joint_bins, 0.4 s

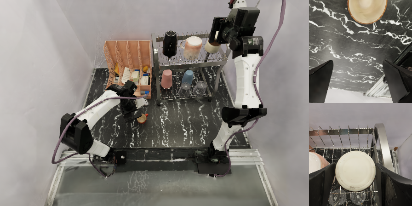R joints 1 109 142 -49 0 1, 498 -291 459, 96 3 -26, 3 -100 0, 68. L joints -27 87 69 -67 6 41, 229 192 121, 5 -14 -99, -94 -35 0, 88. Camera -125 11 849, 51 2 -86, 0 -100 -3

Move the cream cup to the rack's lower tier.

131 97 105 138 124 126 79 128 128 128 128 128 128 254
